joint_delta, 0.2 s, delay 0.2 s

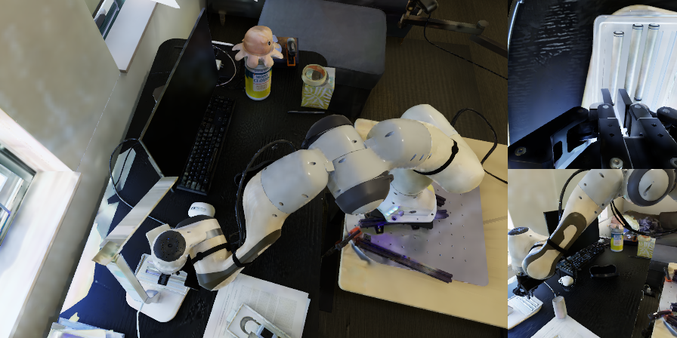R joints 34 54 -4 -80 -7 145 41, 673 388 46, 22 -1 -97, 3 100 0, 11. Camera 377 529 1102, 9 -45 -89, -98 -21 1

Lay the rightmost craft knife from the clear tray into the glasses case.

R502504498501501503502501
